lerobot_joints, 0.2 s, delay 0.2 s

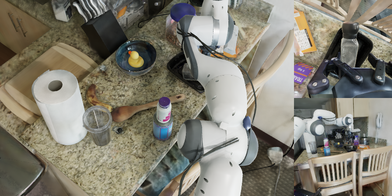R joints -32 46 21 -51 -16 95 -77, 704 -279 111, -2 -3 -100, -86 50 0, 78. Camera -87 154 1124, 56 -13 -82, -23 -97 0
{"j1.pos": -32.2, "j2.pos": 46.3, "j3.pos": 21.0, "j4.pos": -51.5, "j5.pos": -15.6, "j6.pos": 95.2, "j7.pos": -76.5, "grip.pos": 88}

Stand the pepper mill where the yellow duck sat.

{"j1.pos": -32.2, "j2.pos": 46.1, "j3.pos": 21.0, "j4.pos": -52.0, "j5.pos": -16.6, "j6.pos": 96.6, "j7.pos": -76.9, "grip.pos": 88}
